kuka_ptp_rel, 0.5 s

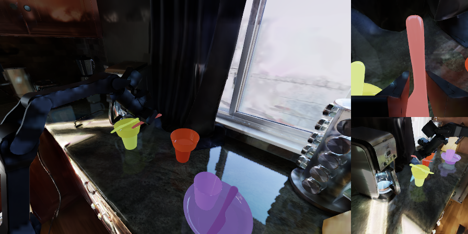R joints 11 110 111 -55 7 10, 489 73 166, 60 -1 -80, -2 -100 -1, 14. Camera 139 -385 478, 68 57 -47, 65 -76 2

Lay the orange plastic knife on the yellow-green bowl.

PTP_REL {A1 16.35, A2 -3.16, A3 -2.95, A4 -2.55, A5 9.36, A6 12.06}
GRIP(8.4)
